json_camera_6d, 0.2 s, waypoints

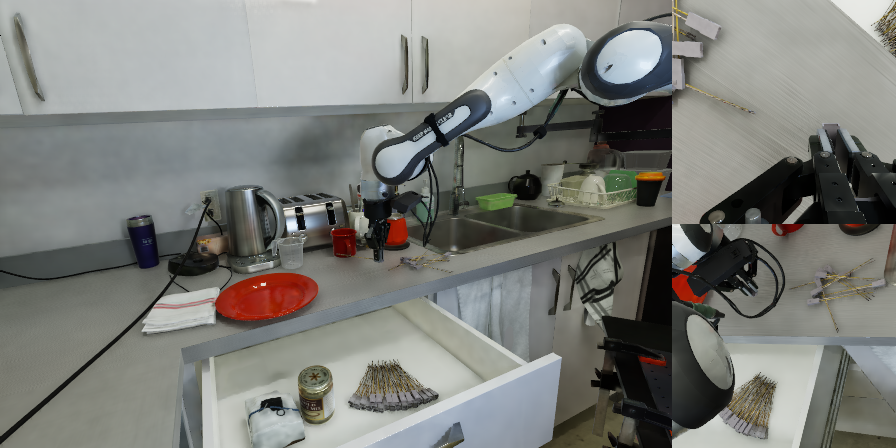R 118 90 895, 6 96 26, -50 25 -83, 11. Camera 383, -7 -97 -24
{"arm": {"position": [0.118, 0.090, 0.895], "rotation": [0.863, 0.084, -0.498, -0.502, 0.255, -0.827], "gripper": 0.011}}

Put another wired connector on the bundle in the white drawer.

{"arm": {"position": [0.121, 0.084, 0.888], "rotation": [0.862, 0.063, -0.503, -0.502, 0.247, -0.829], "gripper": 0.000}}
